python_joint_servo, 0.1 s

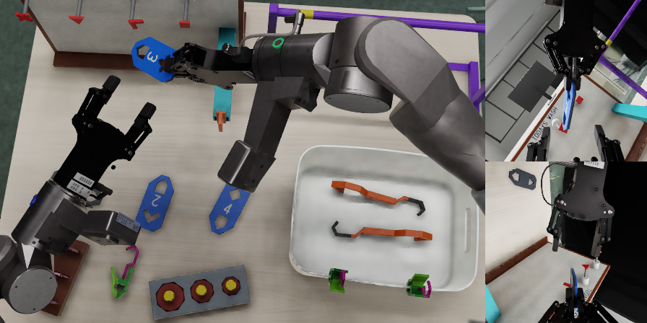R joints 51 26 -61 -92 -39 -29 40, 442 116 290, 20 80 -56, 0 57 82, 5. L joints 24 41 19 -106 28 -18 23, 409 175 257, 88 -46 11, -21 -60 -77, 58. Camera 124 9 975, 28 2 -96, 7 -100 0
right.servo_j([0.887, 0.454, -1.068, -1.597, -0.686, -0.514, 0.705])
right.gripper.move(0.005)
left.servo_j([0.418, 0.719, 0.339, -1.842, 0.492, -0.309, 0.403])
left.gripper.move(0.058)

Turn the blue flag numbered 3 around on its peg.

right.servo_j([0.948, 0.405, -1.111, -1.551, -0.776, -0.607, 0.686])
right.gripper.move(0.000)
left.servo_j([0.467, 0.813, 0.276, -1.897, 0.418, -0.297, 0.343])
left.gripper.move(0.059)
